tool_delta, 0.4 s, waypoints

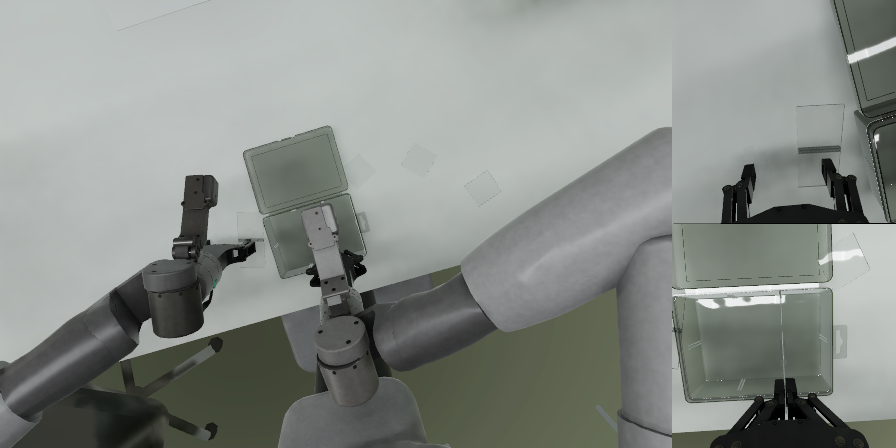R -8 677 -187, -7 98 21, 96 1 28, 1. L -196 722 -185, 0 100 0, 100 0 3, 65. Camera 762, -1 98 -20, 100 1 0

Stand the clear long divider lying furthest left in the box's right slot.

R497501502500499500499 L500500500500500500499
